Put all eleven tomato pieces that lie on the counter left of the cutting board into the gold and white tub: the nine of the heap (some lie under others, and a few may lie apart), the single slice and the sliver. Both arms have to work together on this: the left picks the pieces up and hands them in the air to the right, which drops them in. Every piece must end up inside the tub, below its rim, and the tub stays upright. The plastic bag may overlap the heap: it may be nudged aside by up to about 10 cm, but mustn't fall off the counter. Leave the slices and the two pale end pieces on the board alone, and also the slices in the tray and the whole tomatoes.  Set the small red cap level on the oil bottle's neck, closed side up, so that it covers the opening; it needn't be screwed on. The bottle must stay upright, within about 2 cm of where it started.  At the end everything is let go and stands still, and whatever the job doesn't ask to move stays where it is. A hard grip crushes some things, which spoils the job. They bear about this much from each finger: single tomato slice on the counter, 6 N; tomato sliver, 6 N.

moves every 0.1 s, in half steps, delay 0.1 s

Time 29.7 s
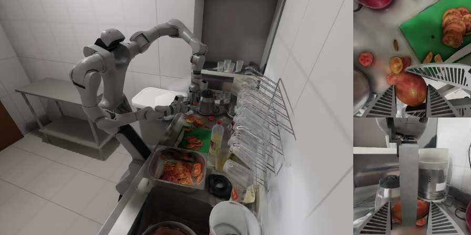C534 R535666543574520564565498424070e389640466 L534665540501600499422500438060e495530585

R501504497498500501495
R499504498498500501495
R499504498498500501495
R500504500500500500505 L498502501500500500515
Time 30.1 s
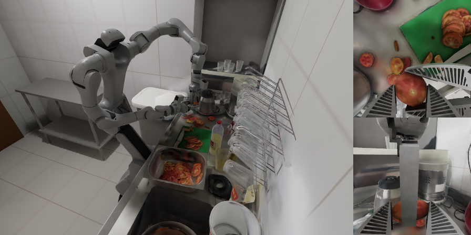C534 R535666543575519564565498424069e389640466 L535665539501600499421500438060e495529585

L498502501500500500515
L500500500500500500509
hold
hold
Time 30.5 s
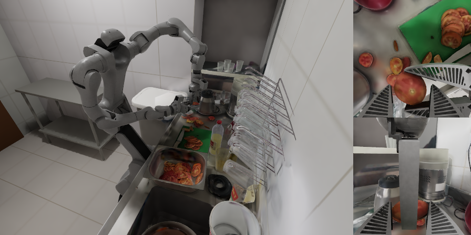C534 R535667543574520564565498424069e389640466 L534665539501600499421500438074e495529585

hold
hold
L503476501
L503452501
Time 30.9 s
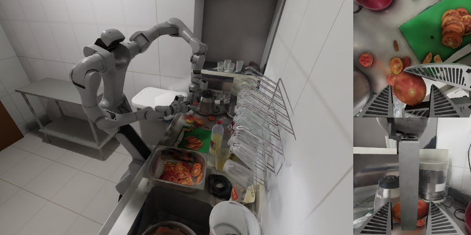C534 R535666543575519564565498424069e389640466 L535664539501600499421500438074e495528585

R502500471500506500500 L500460504501500502514
R505500445500510500500 L503478507500500500514e490474491
R502502437500510500500 L502488512500500500507e490474491
R501502440501510502500 L515482507
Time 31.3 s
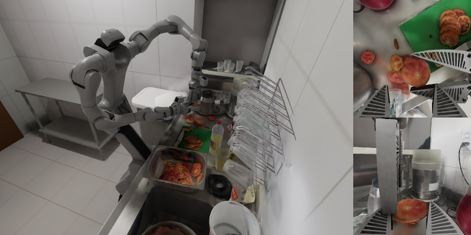C534 R536666536578519560562497421069e387641465 L534659541500600499422499438086e493524585

R501500440501510502500 L510484509
R500504438501510502500 L505488513
R500506438501510502500 L504492518e496488495
R500504438501510502500 L507496519e497486493
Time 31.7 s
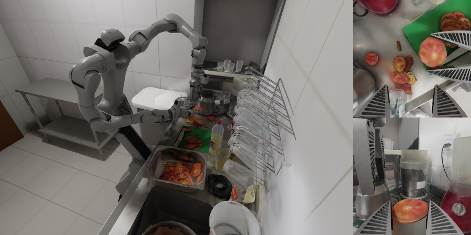C534 R538666522582519554556497417069e384641463 L535656542500600499421499438087e491522585

R500504438501510502500 L521514509501494497500
R501504440501512502500 L522540509500490500500
R501504440501512502500 L514558508501490502500
R501504440501510502500 L511564507500490500500
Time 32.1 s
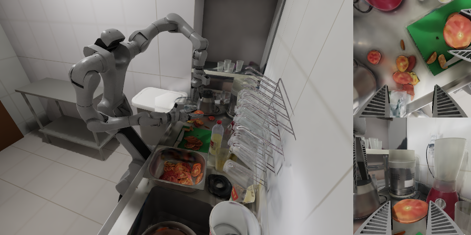C534 R539666509586519547548497413069e381641462 L538661544501600499424500435087e493523583

R500504438501510502500 L510564503500490500500
R501504440501510502500 L510564503501490502500
R501506440501510502500 L510564505501490502500e527546492
R501506440501510502500 L510566505501490502500e526550497
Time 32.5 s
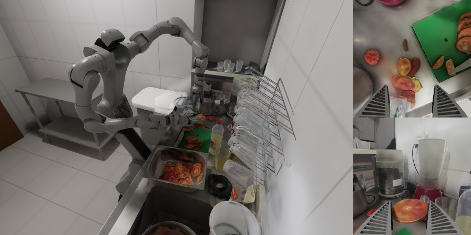C534 R540666496589519540542497409069e379641460 L542673544501600499428500431087e499529580

R502504437501510502500 L503570509501488504500
R502502437501510502500 L505568509501490502500
R501504440501512502500 L508566505500490500500
R501506440501512502500 L508566505501490502500
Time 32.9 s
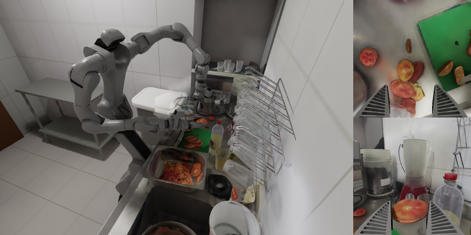C534 R542666482592520533534497406069e378641459 L544686545501600499433500426087e503538577

R501504446503510501500 L508560505501490502500
R502502454503508501500 L503552503501492502500
R501500463 L503542501
R499498481501502502500 L500524500e506522500
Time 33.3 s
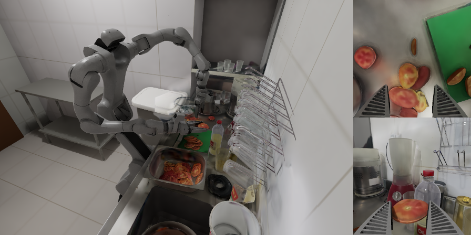C534 R543667471594520527528498404069e378641459 L546696546501600499437500422087e507544574

R500500487501502502500 L500516500500496500500e502518506
R501502485501504502500 L498518511
R500504483 L499516509
R499502485 L501512502
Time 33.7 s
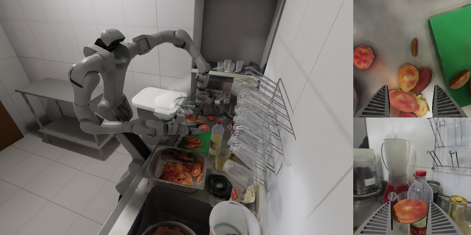C534 R543666467595520525526498403069e378641458 L547700546501600499438500421087e508547573

R498504490500502500500 L500508500
R499504492 L502508499
R499502492501502502500 L504508499500498500500
R498502490 L502508499
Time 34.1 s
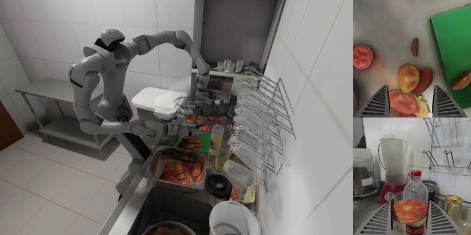C534 R543666464595520523524498403069e378641458 L547702546501600499439500421087e509548572

R499502492 L502508499
R499504498 L502504499
hold
hold
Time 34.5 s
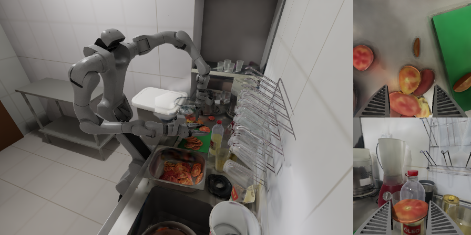C534 R544666462595521523524498403069e378641458 L548703546501600500439500421087e509549572

R499504503
R499504503
R498502501
hold
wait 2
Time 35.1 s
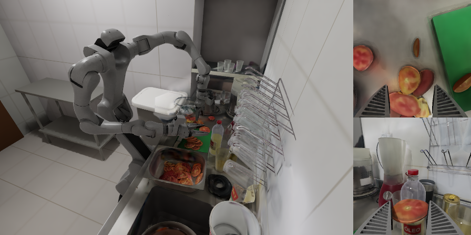C534 R543667463595521523524498403069e378641458 L547703546501600499439500420087e509550572

R501500474500506500500 L503518501490496508474
R504500447500510500500 L506538504481494513474
R504500437500512500500 L506546517488498509490
R506500436500512500500 L502544512493500505500
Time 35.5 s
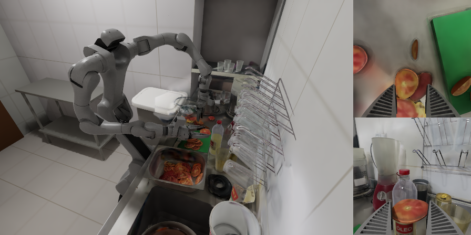C534 R544667456596521519520498402069e379641457 L548707545495599490442489419059e510553570

R506500442500510500500 L503534507
R505500451500508500500 L501526508
R504502460500508500500 L502520506
R504502477 L501512504
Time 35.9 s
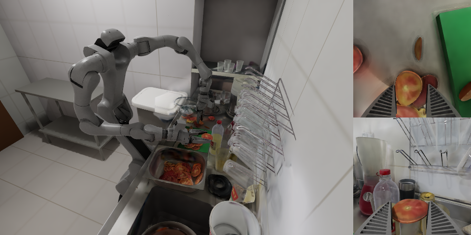C534 R545667444597521512513498401069e380642456 L548713546493599488443486419060e512559568

R504500482 L502506506
R502500478502504499500 L502504506
R501502480 L504506505
R503502484500504500500 L503506503
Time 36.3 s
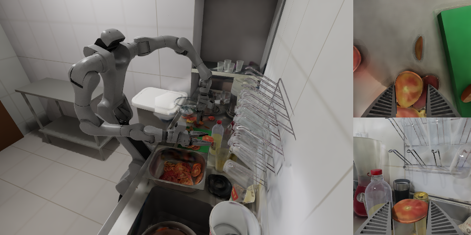C534 R545667440597521510511499401069e381642456 L548714546493599488443486419060e512560567

R503498486 L501504504
R503498486 L502502506
R501500487500502500500 L502504506
R500502489 L502504506
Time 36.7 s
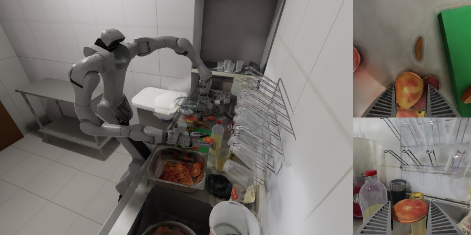C534 R546666437597521508509498400069e381642456 L548715546493599488443486419060e512560567

R500504489500502500500 L504504505
R502504495 L503502503
L503500503
R501496497 L501500504
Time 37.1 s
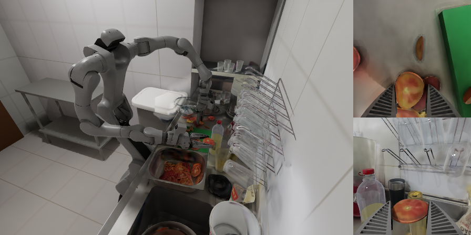C534 R546667436597521508508499400069e382642456 L548715546493599488443486419060e512561567

L501500504
L501500504
L501500504
L501500504
L501500504
L501500504
L504496505
L505492507
L505496507
L501500508
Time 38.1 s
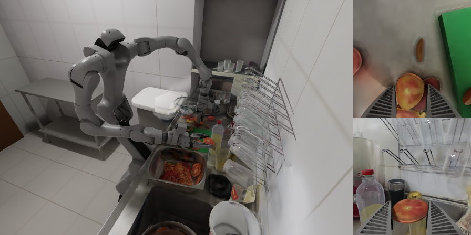C534 R546667436598521508508499400069e382642456 L549714546494599487442486419060e512560567

L500504511
L499506509
L499504509
L498502507
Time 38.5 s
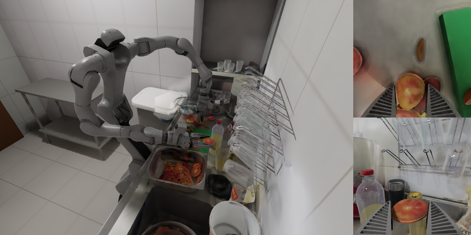C534 R546667436598521508508499400068e382642456 L549715546494599488443486419060e512561567

L500502506
L500502506
L500502506
L500500506
L500500504
hold
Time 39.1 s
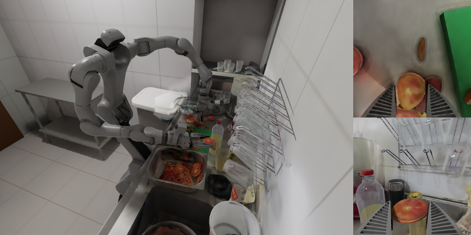C534 R546667436598521508508499400068e382642456 L549715547494599488442487420060e512561567

hold
L499502503
L500504500
hold
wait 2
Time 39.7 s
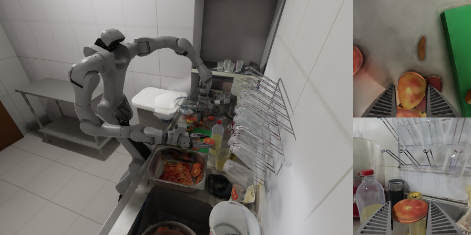C534 R546667436598521508508499400068e382642456 L549715547493599488442487420060e512561567

hold
R503500473501506502500 L502500499500500500486
R506500447501510502500 L502500499500500500486
R507504438501510502500 L502500499500498500494
R507504438500510500500
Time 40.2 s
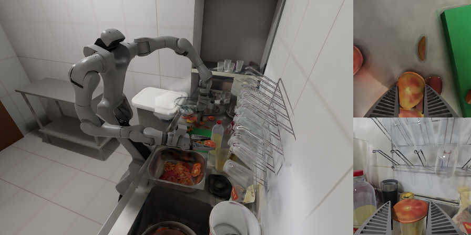C534 R547666428598521503503498400068e383642455 L549715547494599489442487420048e512561566

R507506440503510501500
R509502439503510501500
R509502437503510501500 L499474498
R507504438503510501500 L499450498
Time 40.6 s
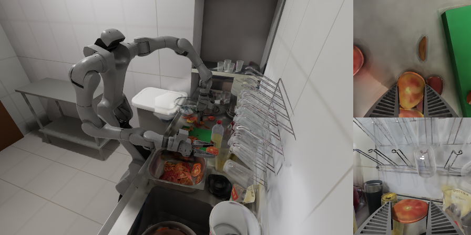C534 R548666415598521495496498400068e386643453 L549715547494599489442487419048e512560567

R507504440503512501500 L494432496500502500500
R509504439503512501500 L492426495
R506504466 L496452495
R505504475503504501500 L490452491501504497500
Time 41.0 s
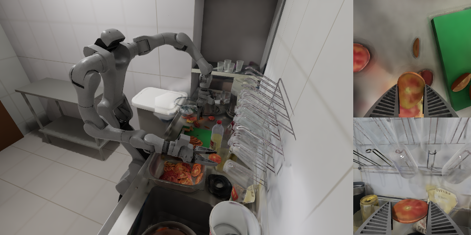C534 R549666402597521488488498401068e390644452 L548703547494599489441487420048e509551572

R505506468503504501500 L477440489505506496500
R504506460503506501500 L477428483503506497500e470462545
R504506475 L487450488e478480534
R505506475501504502500 L481454494504504499500
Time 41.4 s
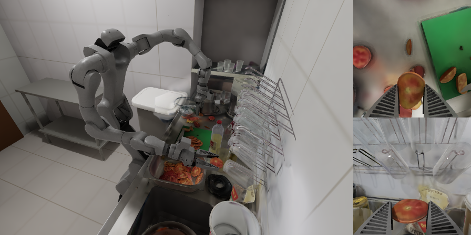C534 R550666396596521484484498401068e393644450 L545692544496600492438491422048e505544578

R506506466501506502500 L476442492506508498500
R504504460503506501500 L474428482503508497500
R504504475 L483450489503506497500
R505504475502504499500 L483450489503506497500
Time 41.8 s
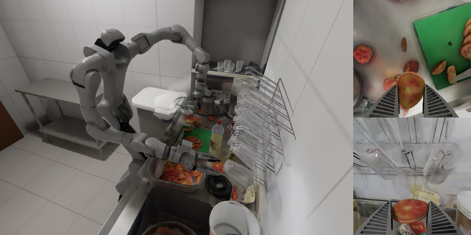C534 R550666389596522480480498402068e395644449 L541681543497600495435494424048e501539582

R506506464503506501500 L477440489503506497500
R506500459502508499500 L477434485503508497500
R507502450502508499500 L481442488503506497500
R508502442503510501500 L481450490503506497500
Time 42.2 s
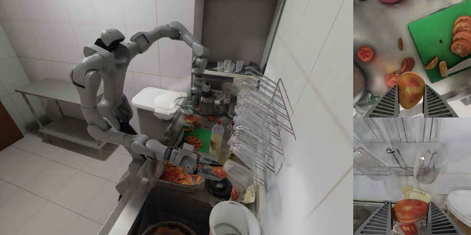C534 R551667381595522476476498403068e398644447 L537670541499600498432498427048e497533585

R510498436500510500500 L489470493
R510502436500510500500 L497488497
R510500434502510499500 L496498501e500484489
R510496436502510499500 L496500501e500482487
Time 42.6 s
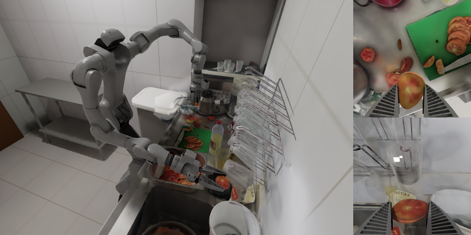C534 R552668367592522469468498405068e404644444 L535666540500600499431499428048e495530586

R510496436502510499500 L506494493
R510498436502510499500 L503496497
R510498436502512499500 L501500502
R510496436500512500500
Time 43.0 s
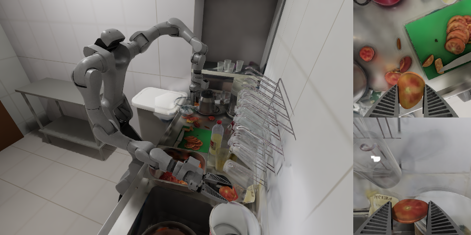C534 R553668354589523461461498408068e410643440 L535665539500600499430499428048e495529585

R510494436500510500500 Le500486487
R509494433500510500500 Le500486489
R511496432500510500500 L505496496
R512496434501510497500
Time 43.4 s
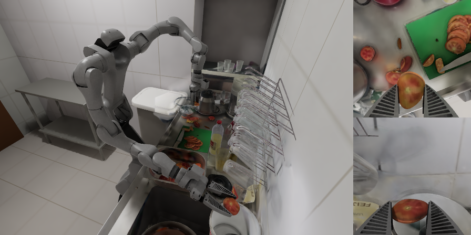C534 R555668340586523454454498411068e417641436 L535665540500600499430499428048e495527583

R510494441499510498500
R509494450500508500500
R507494472500504500525
R503496490500502500525
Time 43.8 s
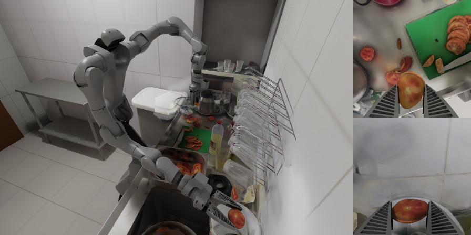C534 R556668330583523449448498414073e423639431 L535665540500600499430499428048e495527583

R502500499500500500514
hold
hold
hold
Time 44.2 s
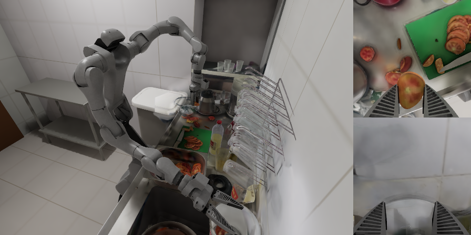C534 R556667329583523449448498415091e423638431 L535665540500600499430499428048e495527583

hold
R477496517
R452494531
R441508537
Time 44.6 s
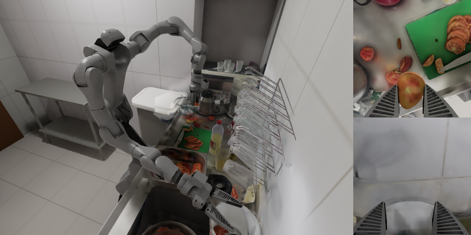C534 R554665331583522449448498415091e421639432 L535665540500600499430499428048e495527583

R460512525
R467510521
R466506519
R466508519
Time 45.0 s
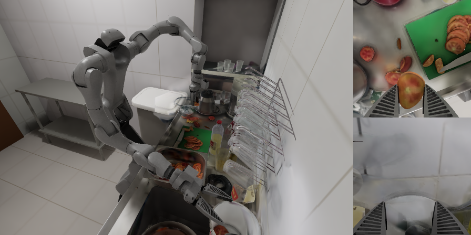C534 R546665336583522449448497414091e412642437 L535665540500600499430499428048e495527583

R471508515
R477508513
R483508511
R484508508
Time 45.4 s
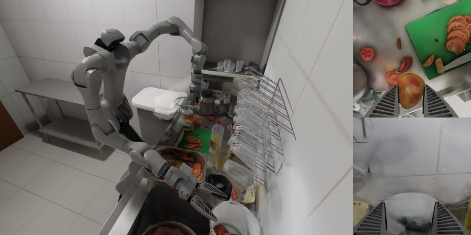C534 R542665338583522449448497415091e408643440 L535665540500600499430499428048e495527583

R486506507
R488506507
R488506507
R488506507
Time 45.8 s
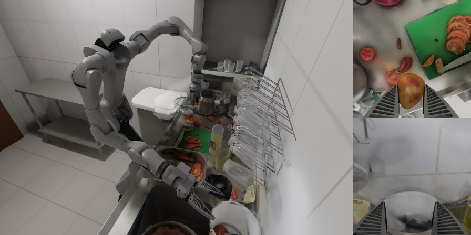C534 R540664340583522449448497414091e406644441 L535665540500600499430499428048e495527583

R491508503
R494508500
R496506500
R496506501
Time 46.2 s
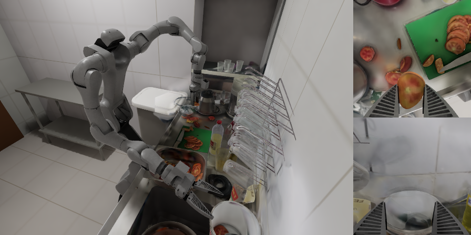C534 R539665340583522449448497415091e405644442 L535665540500600499430499428048e495527583

R496506501
R498504501
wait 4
R506500517500496500500e496500501
R527500562498486501500e488502507
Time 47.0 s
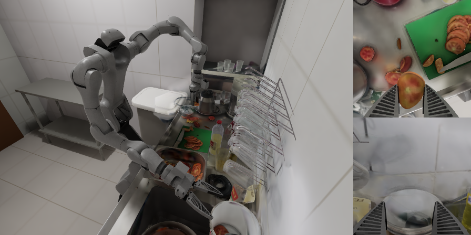C534 R538665341583523449448498415091e404644442 L535665540500600499430499428048e495527583

R556502633494470502500e475502514
R568504694491458503500e462502518
R564508752489448504500e448502521
R546514801491440503500e439500525
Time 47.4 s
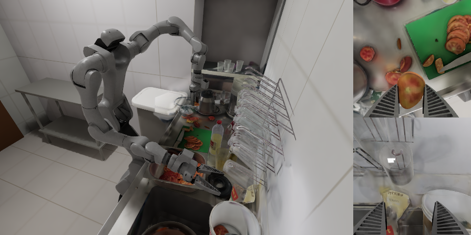C534 R550666373592523469470494405091e398644445 L535665540500600499430499428048e495527583

R516518835493436503500e431498528
R478516860496434501500e425494528
R474508710498460501500e452494516
R451504706500460500500e454492513
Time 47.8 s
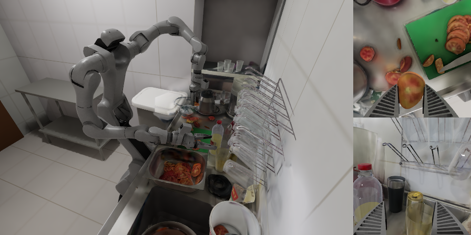C534 R551670440596524511513492401091e385643451 L535665540500600499430499428048e495527583

R416494798502444499500e437488519
R434496702502464499500e454490513
R423490672504468499500e457488510
R390476731507456497500e447484513
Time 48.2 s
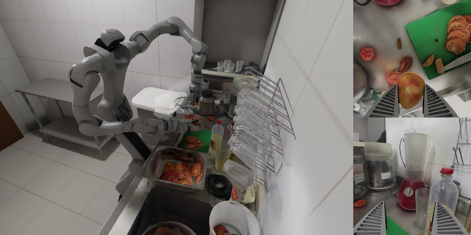C534 R537669485589524539541494409091e376641454 L535665540500600499430499428048e495527583

R374468728510456498500e445482512
R395470660506468500500e458484507
R434480593504480499500e474490505
R473496536500492500500e490496502
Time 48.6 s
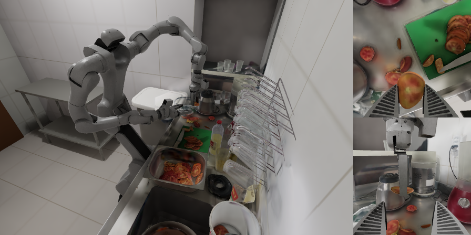C534 R516663523576520562563499422091e367639456 L535665540500600499430499428048e495527583

R493500509
R497500503
hold
hold
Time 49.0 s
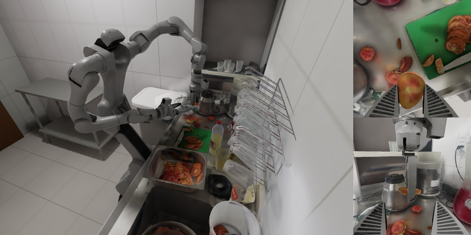C534 R514662526575520563565499424091e366638456 L535665540500600499430499428048e495527583

R499502503
hold
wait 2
R516504515503500501491
R535506530505500502491
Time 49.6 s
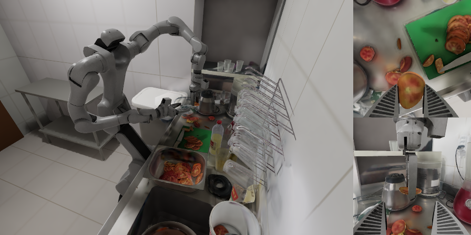C534 R514663527575520563565499424089e367638457 L535665540500600499430499428048e495527583

R547506536
R551502534505502502500
R551504534506502504500
R550504537506502504500
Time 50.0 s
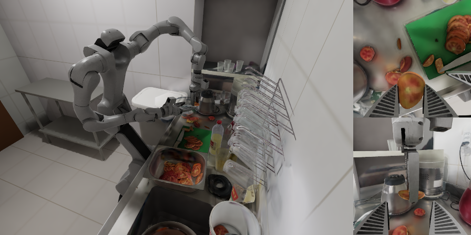C534 R522664534574520564565503424082e375640461 L535665540500600499430499428048e495527583

R547502536506502504500
R547500534505502502500
R541502530
R535498525
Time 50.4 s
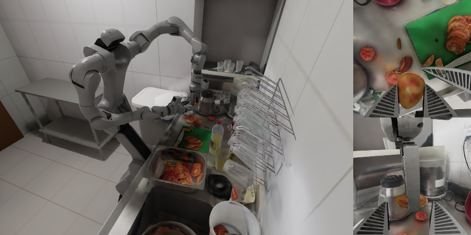C534 R530666541574521564564506423082e384640466 L535665540500600499430499428048e495527583

R527494520
R520494514
R511494507503500501480
R505492502503500501480
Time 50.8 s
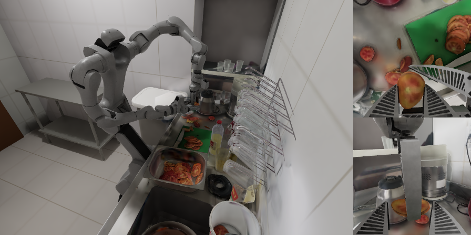C534 R535667544574520564564506423076e389639468 L535665540500600499430499428048e495527583

R503494501502500499492
R503494501
R503494501
R503496501
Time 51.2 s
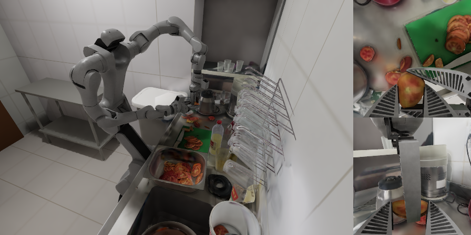C534 R535667545574520564564507423066e389639468 L535665540500600499430499428048e495527583

R503496501502500499506 L500500500500500500515
R501496502 L500500500500500500515
R500498500 L500500500500500500508
hold
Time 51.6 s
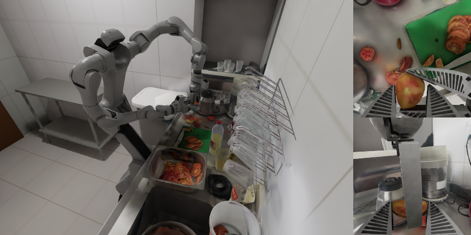C534 R535666545575520564564507423066e390639469 L535665540500600499430499428061e495527583

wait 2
L500476500
L500452500
R503500473500504500500 L500460504500500500515
R506500447500510500500 L504480511502500499515
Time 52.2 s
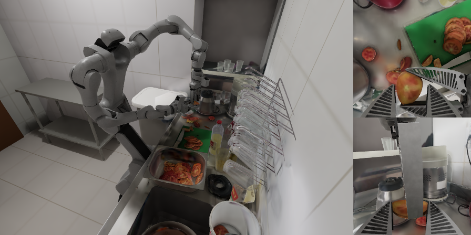C534 R536666544575519563563507423066e389639468 L535660539501600498430499429065e494525584

R504502437498510501500 L501490515501500502508
R502504437499510503500e480506482 L501490515
R502508437499510503500 L503488514e493488498
R502510435499512503500 L505488513e492486496
